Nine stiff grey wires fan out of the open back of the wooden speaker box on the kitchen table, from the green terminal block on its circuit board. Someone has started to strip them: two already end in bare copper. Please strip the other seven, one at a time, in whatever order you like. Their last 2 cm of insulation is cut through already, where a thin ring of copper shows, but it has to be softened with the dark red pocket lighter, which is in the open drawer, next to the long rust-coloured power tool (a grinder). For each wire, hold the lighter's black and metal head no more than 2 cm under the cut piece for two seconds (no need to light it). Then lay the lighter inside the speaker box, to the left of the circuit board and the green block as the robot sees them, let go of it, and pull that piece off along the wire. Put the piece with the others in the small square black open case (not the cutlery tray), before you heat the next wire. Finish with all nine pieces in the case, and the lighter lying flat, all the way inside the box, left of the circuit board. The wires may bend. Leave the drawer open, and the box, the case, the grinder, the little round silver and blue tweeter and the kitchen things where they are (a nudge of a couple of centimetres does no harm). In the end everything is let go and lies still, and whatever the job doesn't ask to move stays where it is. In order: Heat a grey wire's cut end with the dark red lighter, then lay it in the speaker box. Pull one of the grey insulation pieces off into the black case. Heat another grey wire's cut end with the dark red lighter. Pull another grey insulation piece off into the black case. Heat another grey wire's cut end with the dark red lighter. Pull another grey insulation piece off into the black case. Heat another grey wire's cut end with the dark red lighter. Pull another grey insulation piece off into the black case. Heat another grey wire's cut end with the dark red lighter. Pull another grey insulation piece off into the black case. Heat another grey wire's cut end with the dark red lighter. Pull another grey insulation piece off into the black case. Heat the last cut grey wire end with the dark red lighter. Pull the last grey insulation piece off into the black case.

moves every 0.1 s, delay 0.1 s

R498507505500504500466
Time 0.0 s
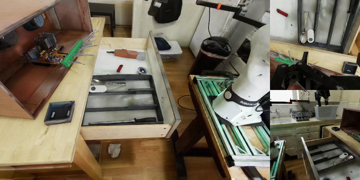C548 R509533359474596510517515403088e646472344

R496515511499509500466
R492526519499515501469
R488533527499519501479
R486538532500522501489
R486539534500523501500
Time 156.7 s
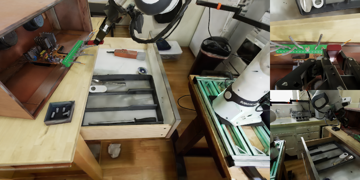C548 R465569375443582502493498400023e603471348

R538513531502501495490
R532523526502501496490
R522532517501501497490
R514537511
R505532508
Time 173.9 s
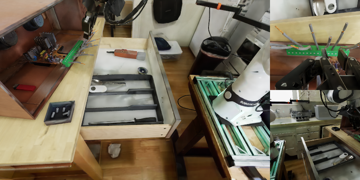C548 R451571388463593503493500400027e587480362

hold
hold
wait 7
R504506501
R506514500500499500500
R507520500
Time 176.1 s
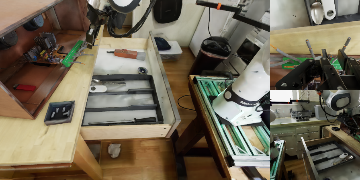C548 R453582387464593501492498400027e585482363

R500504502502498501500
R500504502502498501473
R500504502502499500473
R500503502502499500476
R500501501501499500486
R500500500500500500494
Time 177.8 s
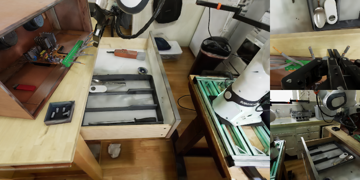C548 R459580387463593503495501400006e590478360

R521489463499496500494
R512493454499495500494
R504497450498494501494
R498499449498495501494
R496500449498495502494
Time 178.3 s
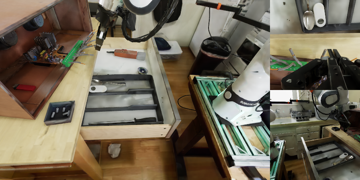C548 R463578374463593501502502400006e595475355

R493500450498496502494
R491501451498497502494
R489502453498498502494
R486504454498499502494
R484507455498499503494
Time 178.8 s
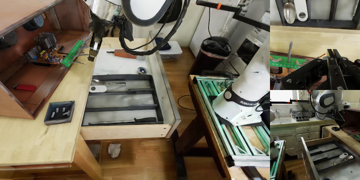C548 R460579356460592497510501400006e593475352

R481508455498499503494
R479508455498499503494
R477507455498499503494
R475506456498499503494
R474506457498499503494
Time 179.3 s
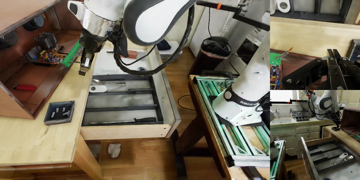C548 R455582338457590495515502401006e589477350

R473506458498500503494
R473506458498500503494
R473507458498500503494
R473507459498500503494
R475507463498500503494
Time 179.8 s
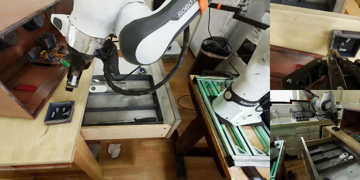C548 R448584321454588493519502402006e581481348

R478506471498501502494
R481508479
R483509485
R485509489498502501494
R486509490
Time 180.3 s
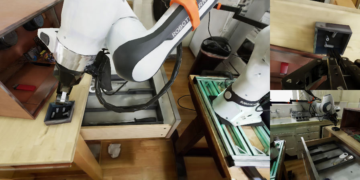C548 R444588311452587491521501402006e576485345

R488507492
R489505494
R490504495
R490504495
R491505496
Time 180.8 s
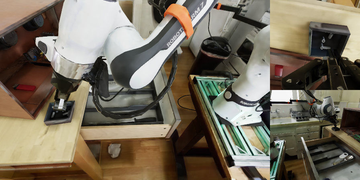C548 R442592308452587490521501402006e573487345

R491504496
R492502497
R492500499
R492498500
R493498500
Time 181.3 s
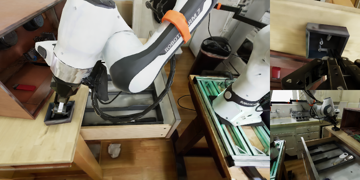C548 R441594307452587490521501402006e571488344

R493498500
R495499500
R496499500
hold
hold
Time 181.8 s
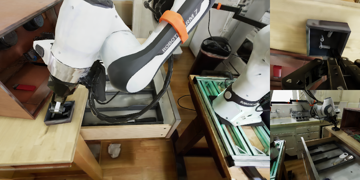C548 R440593307451587490519500402006e570489344

hold
hold
R502500500
R502500500
R502500501
R502500501
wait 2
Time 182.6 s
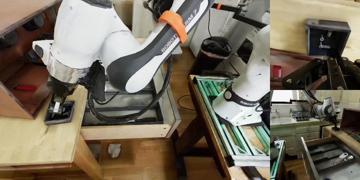C548 R439593307451587490519500402006e570489344

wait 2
R501505501
R501512501
R501515500
R501518499
R500514498
R499508498
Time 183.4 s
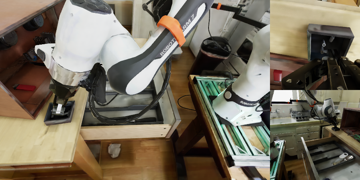C548 R440596308453588492518501402006e569490344

R498504497
R497501497
R497501497499499503514
R497501497499499503508
R498502498499500502508
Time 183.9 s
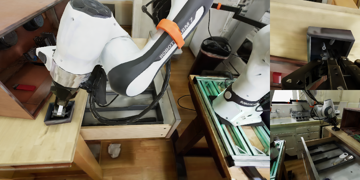C548 R440597308452587492519501402011e569490344

R500503498
R501502499
hold
hold
hold
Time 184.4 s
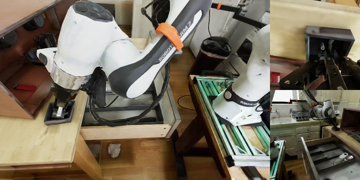C548 R439598307451587491519500402014e568491343

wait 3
R501490501
R501481501
R500467502
R501456503500501500500
R498458515499505502534
R495464526499508504534
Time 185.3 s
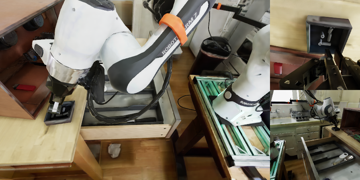C548 R438590307448585491518501402015e571489343

R493480537498512506531
R491494543498514508522
R487503542499514509512
R484507539499514509500
R477508533500513509500
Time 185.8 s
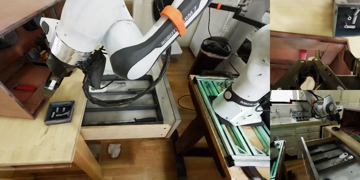C548 R434584322439579499502501400048e573487343

R470510528500511508500
R460513522500508506500
R453514516500506505500
R452513513500504504500
R457512509500503504500
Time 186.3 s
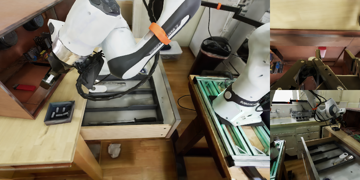C548 R426587332433574507490500401048e568491339

R461511506500502503500
R466509504
R469507502
R473506503
R476506504
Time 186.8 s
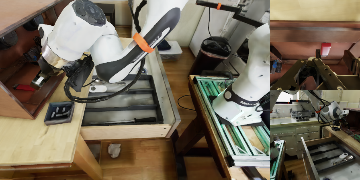C548 R416590334431572509488501401048e561498339

R481506504
R482506504
R483506504
R483507504
R485506504
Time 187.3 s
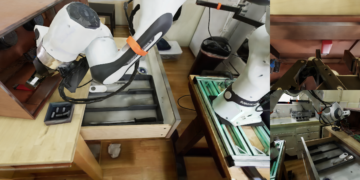C548 R412591334430571509488500401048e559502339

R487506503
R490505503
R492504503
R493504503
R493504503
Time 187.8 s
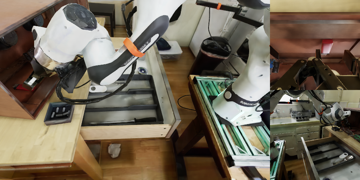C548 R410591335430571509487500401048e557504339

R494503503
R495503502
R497502501
hold
hold
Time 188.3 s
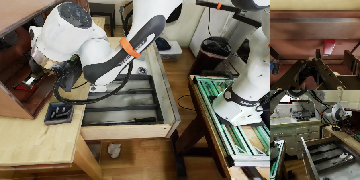C548 R408592336431572509487500401048e556505341

hold
R502499499
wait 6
R495504500500498500500
R488508501500497500500
R488509501500497500500
R483511503500497500500
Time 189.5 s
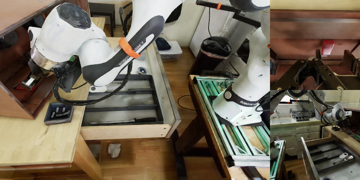C548 R407593335431572508489501401048e555506341

R481512504500497501500
R481512504
R483510503
R485509502
R486508502
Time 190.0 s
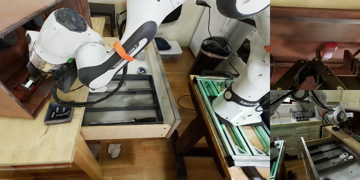C548 R404596336431572506492501400048e553511343

R486508502
R486508502
R487508502
R488507502
R490505502
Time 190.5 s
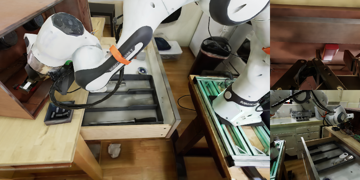C548 R401599336431572506492501400048e551514343

R492504502
R493502502
R494502502
R495502502500499500460
R497502502500499500460
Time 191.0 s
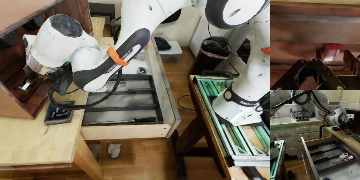C548 R400599336431572506492501400047e550516343

R498501501500499500460
R499500500500500500465
R500500499500500500475
R501500498500500500477
R501500498500500500477
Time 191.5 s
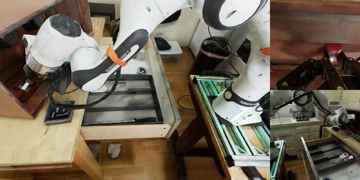C548 R399600336431572505493501400023e549517344

R501500499500500500477
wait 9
R504493500
R506486500
R518480500
R530475499
R547466502
R560459505
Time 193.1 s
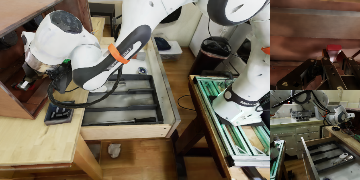C548 R401596336430572505493501400023e552513344

R567452511
R571447515
R558461512
R559463515
R560464518499499499490
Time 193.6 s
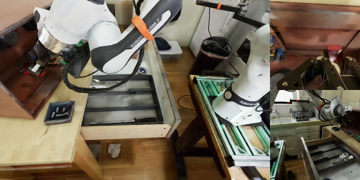C548 R417580339431572506492501400023e565494344

R559469523499498498490
R557472527499497498490
R554476527500497498490
R551484529500496497490
R548490530501495497490
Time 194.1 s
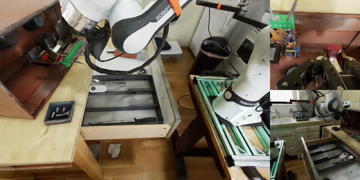C548 R432570348432573505493500400023e580482350

R545493532501495496490
R544495535502495496490
R543496536502495496490
R542497536502495496490
R542497536503496495490
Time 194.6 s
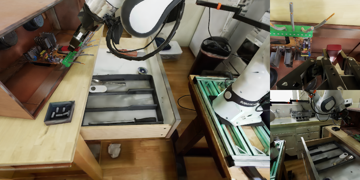C548 R445568361435576500498498400023e590477355

R542497536503496495490
R541497535503496495490
R541496536503495495490
R540496537503495495490
R539496537503496495490
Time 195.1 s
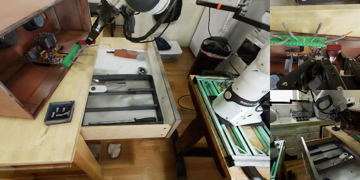C548 R457569375439579496502497400023e598474354

R539496537504496495490
R539496537504496495490
R539496537503496495490
R539502538503497495490
R538508538503497496490
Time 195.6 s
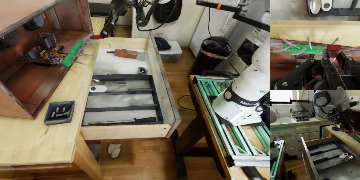C548 R469568388443582494508498400023e603472351

R535512535503497496490
R527525526502497497490
R520534518502498497490
R513541511
R506544508
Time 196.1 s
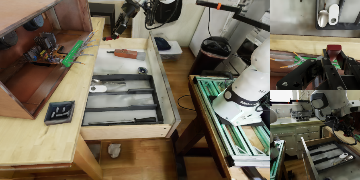C548 R478576398447585493511499401023e604472353

R502544507
R499536506
R497527505
R496515504
R497506504503501502490
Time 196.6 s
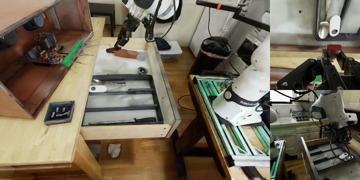C548 R480590399449585492512498401023e600474360

R491499504503501502490
R485495503503501501490
R479493502
R475493503
R480495505
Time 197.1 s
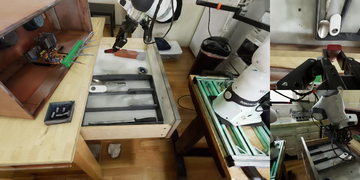C548 R477591398448585493512499401023e598475362

R480496506
R482496507
R482495507
R485496507
R485493506
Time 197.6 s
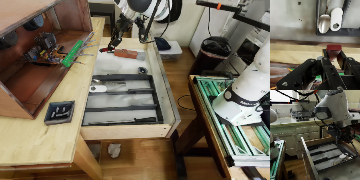C548 R472589397448585493512499401023e596476363

R484491506
R486491505
R489492504
R493495504
R495497505
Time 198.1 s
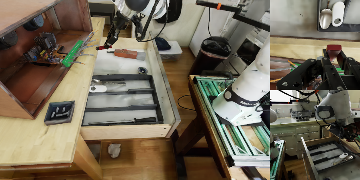C548 R468587397447585494512500401023e595477364

R496498505
R497499505
R497499505
R497499505
R497499504
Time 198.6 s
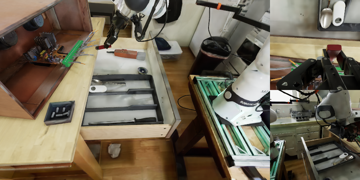C548 R468587398447585494511500401023e595477364

R498499502
hold
hold
hold
hold
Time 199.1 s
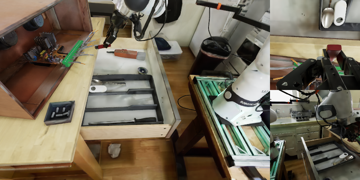C548 R467586399448585495511500401023e594477364

hold
hold
hold
hold
hold
hold
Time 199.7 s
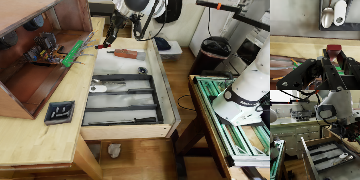C548 R467586399448585495511500401023e594477364

hold
hold
hold
hold
hold
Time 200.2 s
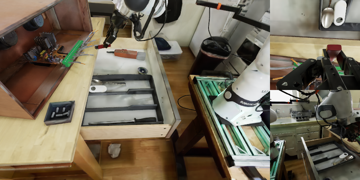C548 R467586399448585495511500401023e594477364

hold
hold
hold
hold
hold
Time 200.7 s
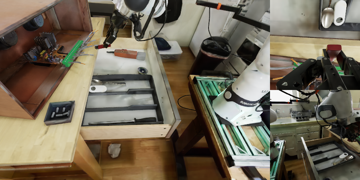C548 R467586399448585495511500401023e594477364

hold
hold
hold
hold
hold
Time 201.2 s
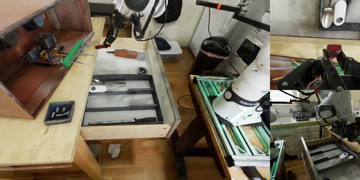C548 R467586399448585495511500401023e595477364

R510500501
R520501502
R535501504
R546499505
R540483503
R529467500
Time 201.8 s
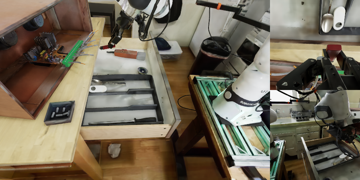C548 R474587400448585494510499401023e598475362

R516454496
R508448493
R499454485500501502490
R490461479499503503490
R481476471499504504490
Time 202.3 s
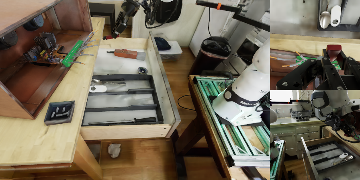C548 R478572399448585495511501401023e605471352

R474488463498504504490
R469496460499504505490
R467499462500505505490
R465502464500505506490
R465505465500505506490
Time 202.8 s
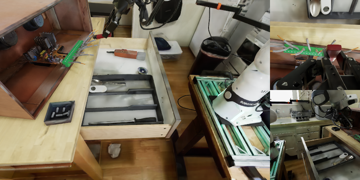C548 R469567384444583496508500400023e605471348

R464505466500505506490
R463505465499505506490
R462504464499505506490
R460502464498505507490
R460502464498505507490
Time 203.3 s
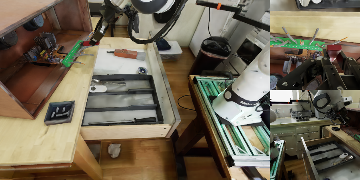C548 R459568370441581500503502400023e600472350

R459502464498505507490
R459502463498504507490
R459502461498504507490
R459502461498504507490
R457505462498503507490
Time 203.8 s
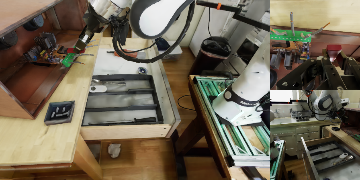C548 R448569357437577503497502400023e592475351

R455508462498503506490
R454510463498503506490
R452517467499502505490
R450522471499501505490
R449526474499500505490
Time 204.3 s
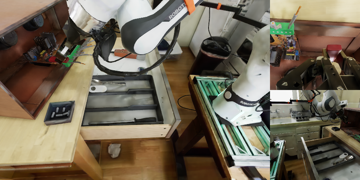C548 R436571344434575506492502400023e582480346

R449531479499500504490
R449534483499500504490
R449536485499499504490
R448536487499499504490
R448535487499499504490
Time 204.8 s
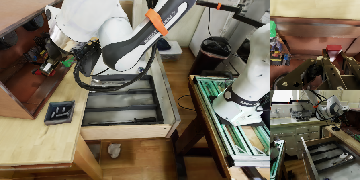C548 R423582339433574507491502400023e569491342

R449533488499499504490
R451528490498499503490
R454523492498499503490
R459518494498499502490
R469513496
